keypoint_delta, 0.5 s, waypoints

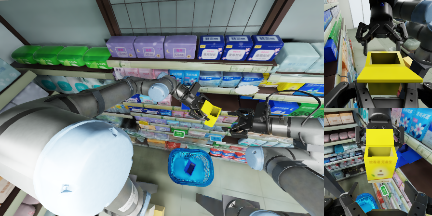R 253 548 270, -71 55 44, 53 0 85, 88. L 192 543 306, 78 39 -49, -53 -1 -85, 63. Camera 765, -8 83 55, 100 10 0

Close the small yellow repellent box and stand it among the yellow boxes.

R476555515469412515467413516 L500500500521500533479500466
